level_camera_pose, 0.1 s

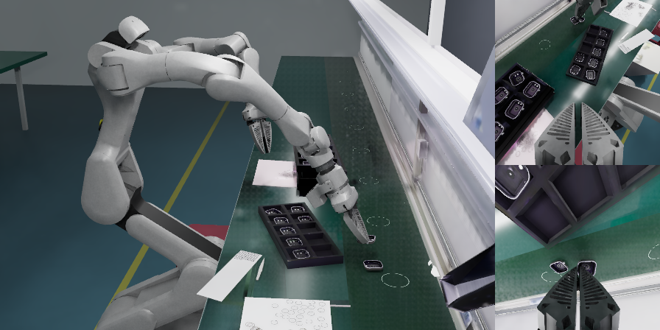R 350 810 1576, 49 86 -15, 39 -7 92, 2. L 63 679 2026, 20 93 -32, -84 0 -54, 13. Camera 870, 0 34 94, 100 0 0
R587702644549586485539493592002 L516670757520593468416500446013

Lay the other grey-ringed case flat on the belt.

R590704642550586489532494595000 L516670757520593468416500446014
